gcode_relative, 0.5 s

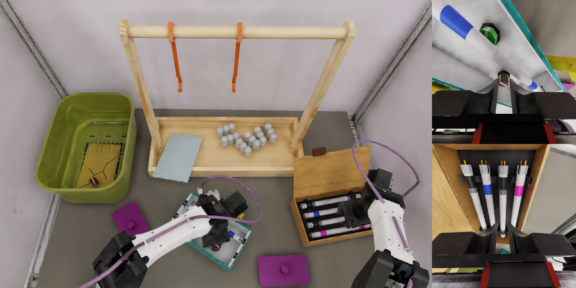R 300 -416 84, 14 -15 -98, -98 -18 -11, 25. L 222 -6 72, 11 3 -99, 23 -97 0, 27. Camera 4 -2 1050, 50 0 -86, 1 -100 1

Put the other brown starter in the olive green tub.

T1 G91 G1 X0.9 Y-0.4 Z0.1 A-0.1 B-0.2 C0.0 S24.9
T2 G91 G1 X0.7 Y0.5 Z2.3 A-0.2 B-0.1 C0.0 S0.0
